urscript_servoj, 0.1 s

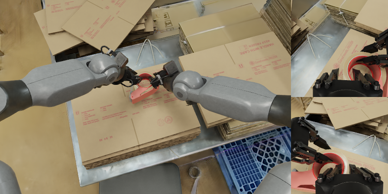R joints 49 48 -104 101 115 -17 15, 606 -90 252, 53 36 -77, 56 -83 0, 20. L joints 132 73 -76 -82 -116 26 -2, 609 -36 254, 37 -41 -83, -74 -67 0, 37. Camera 159 -41 1096, 38 -2 -92, -6 -100 0
servoj([0.8570, 0.8391, -1.8124, 1.7567, 2.0076, -0.2951, 0.2703]) # right
rq_move(197) # right
servoj([2.2995, 1.2803, -1.3316, -1.4257, -2.0329, 0.4511, -0.0431]) # left
rq_move(149) # left

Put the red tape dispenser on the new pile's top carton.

servoj([0.8571, 0.8386, -1.8122, 1.7581, 2.0057, -0.2934, 0.2680]) # right
rq_move(255) # right
servoj([2.2226, 1.2259, -1.3358, -1.5066, -2.0483, 0.4801, -0.0476]) # left
rq_move(147) # left
